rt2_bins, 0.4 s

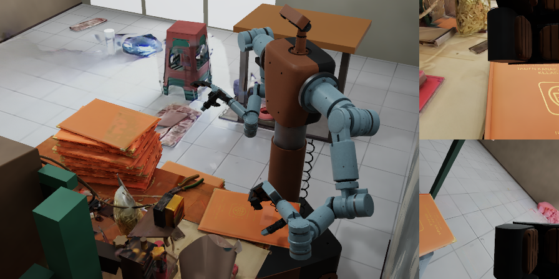R 269 -414 81, 77 2 -63, 0 100 3, 145, tips -79 -43 124, -126 -204 92, -101 -217 86, -14 -81 62, 5 -92 53. L 356 431 92, 77 2 -64, 2 -100 -1, 147, tips -81 47 121, -118 210 87, -92 222 82, -12 82 61, 8 92 53. Camera 910 1474 1221, -28 -78 -56, -94 34 0

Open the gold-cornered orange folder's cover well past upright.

0 127 134 122 146 131 143 1 128 128 128 128 128 128 128 128 128 128 128 128 128 128 128 133 131 125 123 143 146 1 128 128 128 128 128 128 128 128 128 128 128 128 128 128 128
